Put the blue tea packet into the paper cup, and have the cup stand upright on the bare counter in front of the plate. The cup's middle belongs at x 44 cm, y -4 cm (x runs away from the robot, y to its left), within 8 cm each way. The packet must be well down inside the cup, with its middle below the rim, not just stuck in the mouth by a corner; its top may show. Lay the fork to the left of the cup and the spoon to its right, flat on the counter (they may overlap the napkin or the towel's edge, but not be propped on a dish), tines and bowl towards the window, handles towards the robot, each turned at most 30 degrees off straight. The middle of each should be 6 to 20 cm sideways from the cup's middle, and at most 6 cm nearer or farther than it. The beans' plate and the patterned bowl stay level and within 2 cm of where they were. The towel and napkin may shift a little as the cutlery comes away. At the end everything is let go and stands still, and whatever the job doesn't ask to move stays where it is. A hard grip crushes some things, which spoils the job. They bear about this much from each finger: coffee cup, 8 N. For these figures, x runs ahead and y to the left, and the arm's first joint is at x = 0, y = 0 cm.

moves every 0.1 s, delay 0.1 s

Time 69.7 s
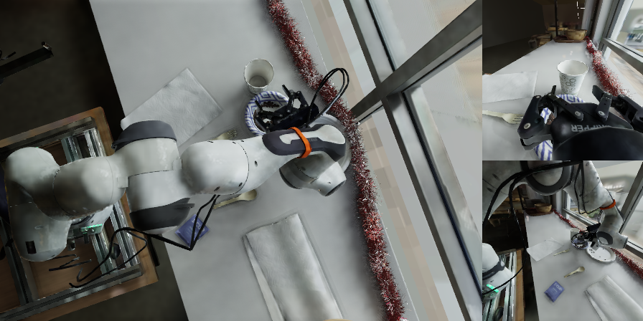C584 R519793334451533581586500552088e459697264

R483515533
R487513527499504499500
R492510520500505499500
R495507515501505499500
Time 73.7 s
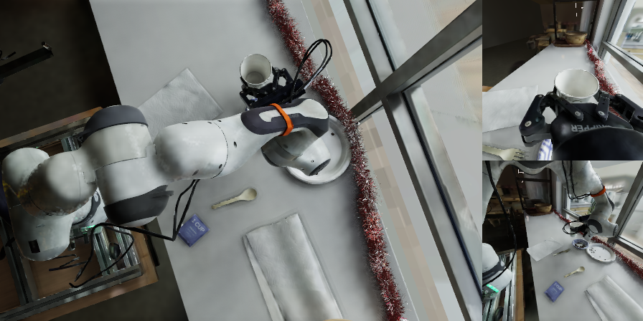C584 R509781346453533582587500550082e450683267

R501502500
R501502500
R500502500
R500502500
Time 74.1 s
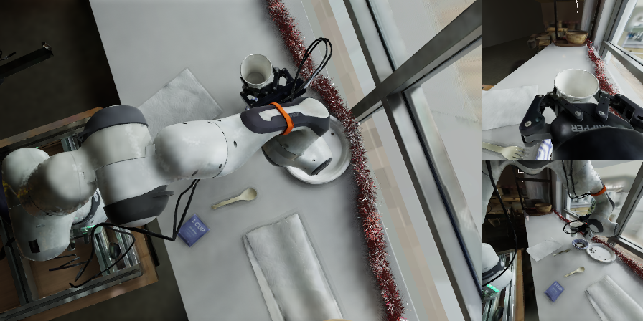C584 R510781346453534581586500550082e450683267

R500502501
R489504491
R477506482
R474506479
R468504472
R465500466
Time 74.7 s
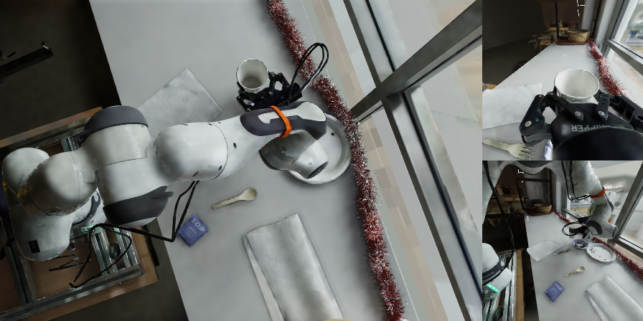C584 R507783343452534580586502551082e450683267

R462498461502501498500
R468495468502501498500
R470494465502501497500
R472495462502501497500
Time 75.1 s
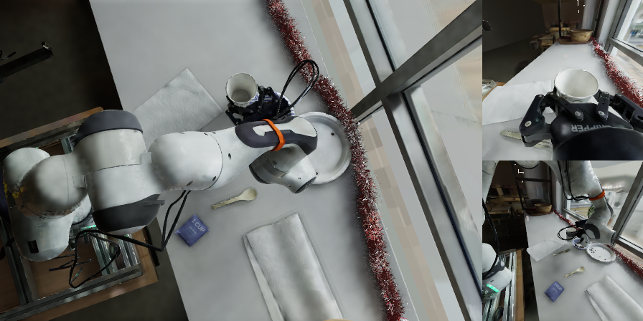C584 R499786333451534580586503551082e448679264

R471496457502501497500
R476495465502501497500
R479494463502501497500
R482494461502501497500
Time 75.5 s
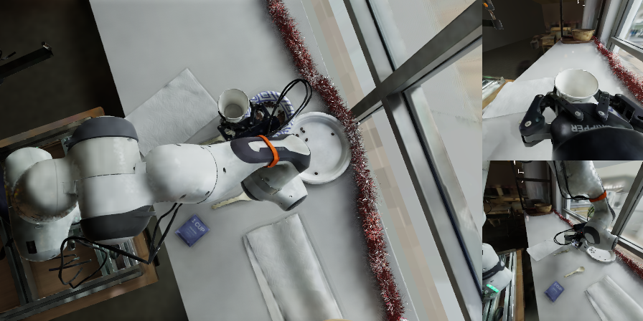C584 R493787322452534581586503550082e446675260

R483494456502500497500
R486494465502500497500
R489494463502501497500
R491494461502501497500
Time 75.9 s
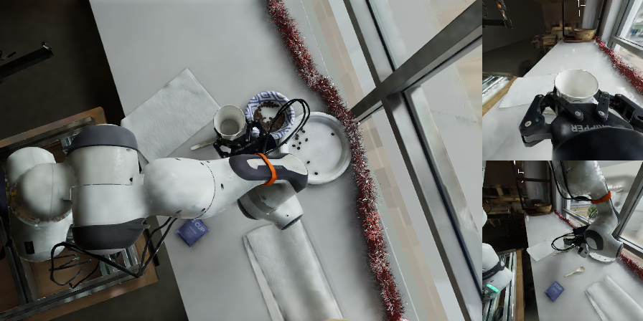C584 R491787311451534580586504550082e445674257

R491494457502500497500
R492494465503500496500
R494494464503500496500
R495495462503500496500
